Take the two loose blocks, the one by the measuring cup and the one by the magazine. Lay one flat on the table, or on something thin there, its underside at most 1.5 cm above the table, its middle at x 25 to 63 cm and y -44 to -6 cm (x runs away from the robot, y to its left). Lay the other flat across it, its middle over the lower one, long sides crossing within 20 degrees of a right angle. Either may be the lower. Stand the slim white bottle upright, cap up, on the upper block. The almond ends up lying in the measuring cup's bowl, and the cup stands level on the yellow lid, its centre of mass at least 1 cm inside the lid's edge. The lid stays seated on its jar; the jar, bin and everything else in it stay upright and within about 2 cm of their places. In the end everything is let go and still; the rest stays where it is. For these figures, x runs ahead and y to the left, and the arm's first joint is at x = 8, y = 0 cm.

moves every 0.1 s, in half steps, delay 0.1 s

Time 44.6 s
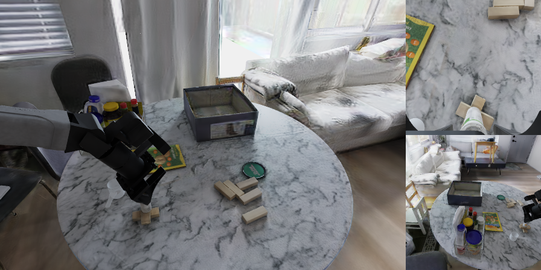C535 R459622353535588531563502422059

R515362513512498479500
R504326509515496475500
R449398498513478483500
R400488492510460493500
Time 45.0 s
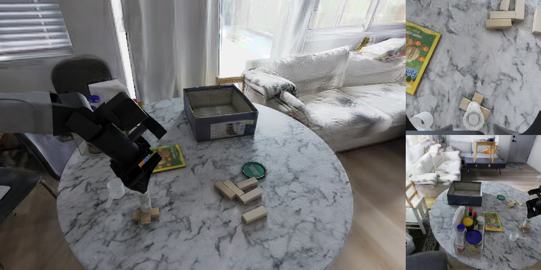C535 R458607353539585534564502423059

R378572513516432496507
R383612539523410494507
R400612559536400491507
R401600563543396494500
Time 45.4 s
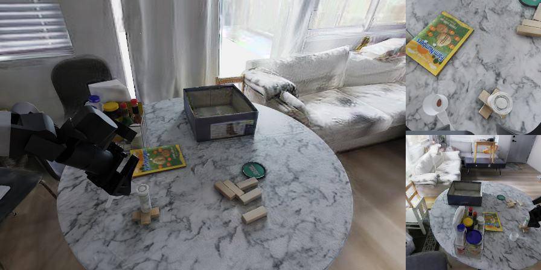C535 R442619355528577558587506451067

R420554571548406487500
R437520574549416481500
R459506551533444487500
R468506524516466496500
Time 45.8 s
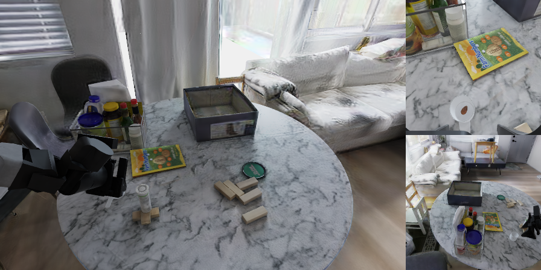C535 R434625366506557582600503491069

R479510509506482500500
R487512502502490501500
R492514500
R492514498
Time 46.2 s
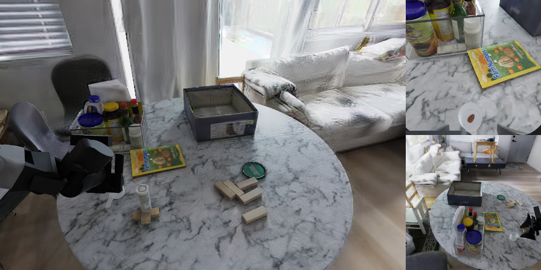C535 R433624367500555584600502498069

R494514498
R496508499
hold
hold
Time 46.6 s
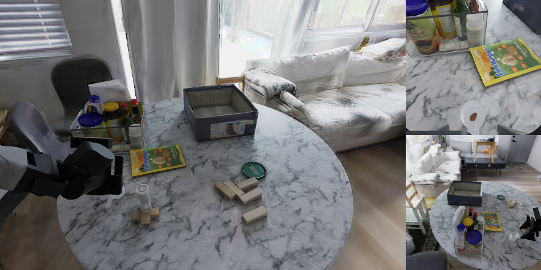C535 R432626367499555583600503499069

hold
R495526503496502505500
R490550505493502509500
R487564517493502510500
R488564528493502509500
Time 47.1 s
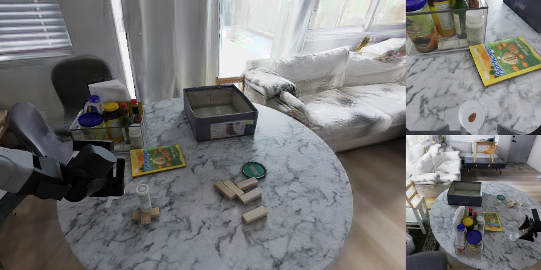C535 R431632368498556583600504500069

R497540539499504502500
R502522542503506497500
R503508526500506500500
R499506510497506503500
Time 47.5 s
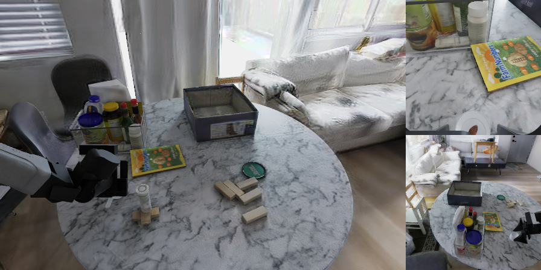C535 R431636375498554584600501501069

R502504501496506505500
R504502501497506503500
R502502501497506503500
R502502501497506503500
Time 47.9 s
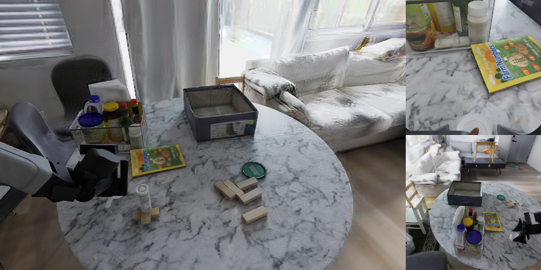C535 R431637375498554584600502501069

hold
hold
hold
R501498502
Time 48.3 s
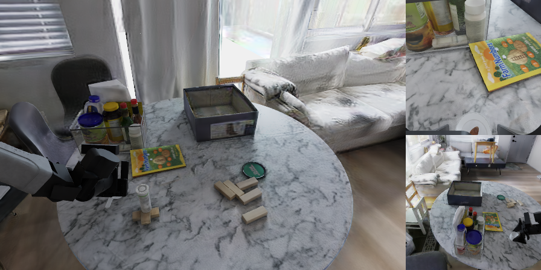C535 R431637375500555583600503498069

R503496503
R503496503
R503496503
R503494505
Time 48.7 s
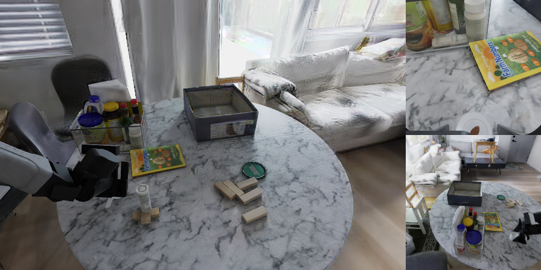C535 R431637375500556583600504498069

R503494503
R503494503501498498460
R505494504501498498460
R505494504501498496460
R503496503501500496460
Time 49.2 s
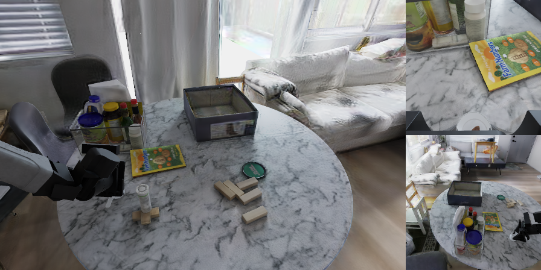C535 R431637375499556583600504498042

R502500501501500498460
R500500500501500498460
R510462509507500491490
R520426516513500485490
R520386524513500485490
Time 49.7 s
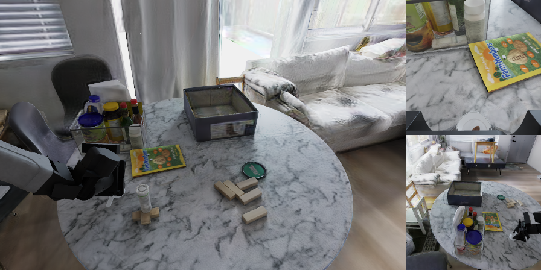C535 R432636375500555583600503498042

R516354532513502485490
R506344552512506487490
R495350563510508493490
R488378580504512501490
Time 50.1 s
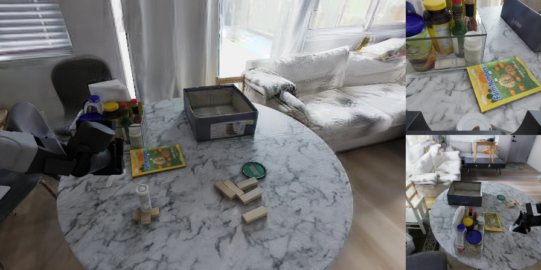C535 R433618382502552585600498499042

R487400590501516504490
R486414608500520506490
R482436615497522510490
R476462622492526512490
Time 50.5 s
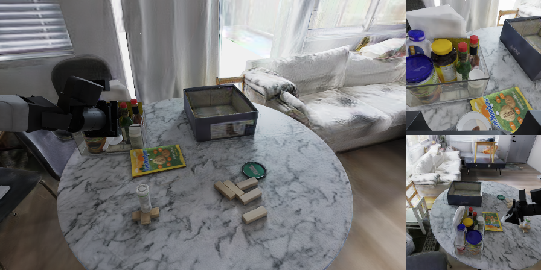C535 R429598402504551586600497497042

R473474625492526512490
R472476634495528509490
R472476634496528507490
R476482628498526506490
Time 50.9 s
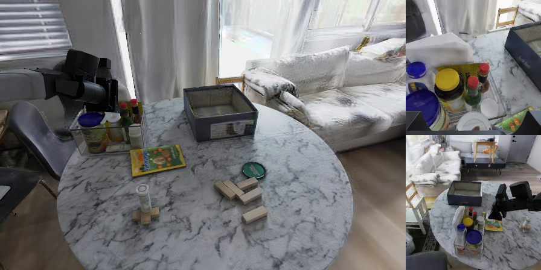C535 R421593426509555583599500490042

R477488623501524502490
R479486604503522503490
R480482590506520502490
R480502555501518504490
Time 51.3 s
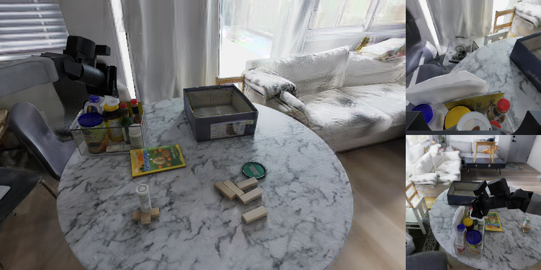C535 R415591444513554583599500484042

R478522527495514505490
R487542511492512506490
R495548511495510505490
R500540506497508503490
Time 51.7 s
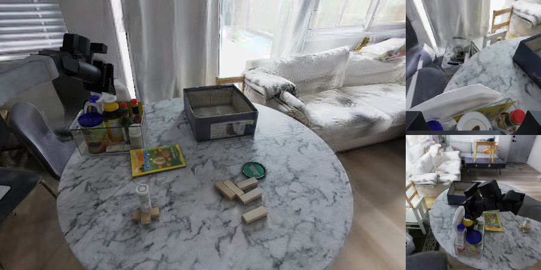C535 R411592450517555582598501480042

R502532501495506503490
R500536494493504504490
R500532494493502504490
R498534493493502504490
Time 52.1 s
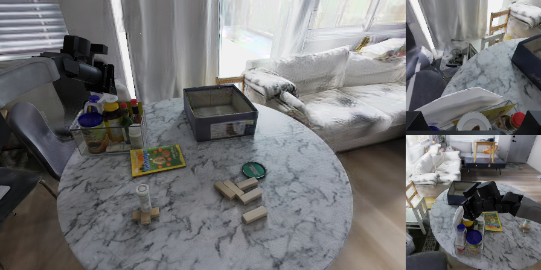C535 R411592451518553583598500478042

R498532493493502504490
R499526496495502505490
R499512498
R500510500
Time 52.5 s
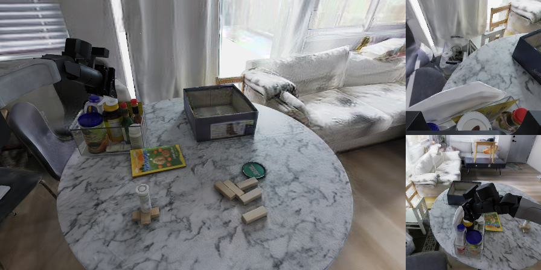C535 R411595450518556581597501477042

R500508500
hold
hold
R500502500498500499524
R500502500498500499524
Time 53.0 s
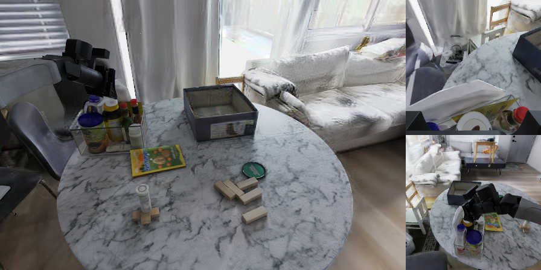C535 R411596450518556581597502477042

R502502501500500500523
R501494502
R502492501
R499490502
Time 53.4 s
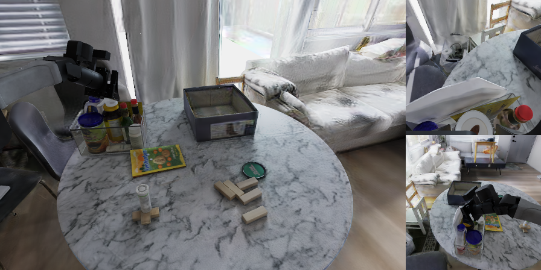C535 R411597450518557580597502477065

R500492500
R499492502
R498462491505500497500
R497432482509500496500
R490406462511500497500
R485382442511500497500
R481354422514500496500
R481340415516500496500
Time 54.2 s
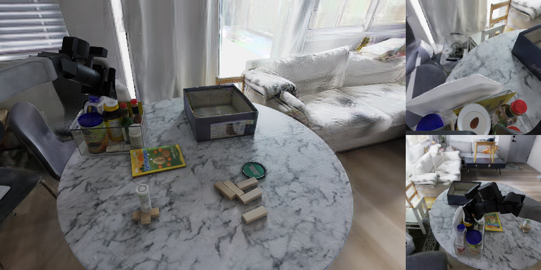C535 R410589445518556581597502477065

R482388424507500498500
R485444437496500501500
R491488460491500502500
R494506477493500502500
